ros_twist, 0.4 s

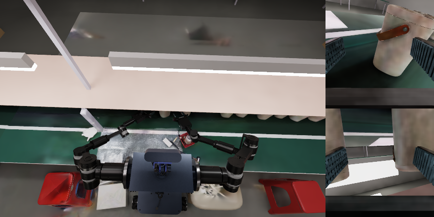R 588 -142 116, 86 35 -36, -34 93 9, 84. L 616 112 111, 65 -73 -22, -68 -68 26, 84. Camera -90 9 1422, 48 0 -88, 3 -100 2

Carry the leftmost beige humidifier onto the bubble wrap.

right_twist: {linear: {x: 0.000, y: 0.000, z: 0.000}, angular: {x: 0.00, y: 0.00, z: 0.00}}
right_gripper: {position: 0.084}
left_twist: {linear: {x: -0.001, y: -0.005, z: -0.009}, angular: {x: -0.02, y: 0.03, z: 0.03}}
left_gripper: {position: 0.084}
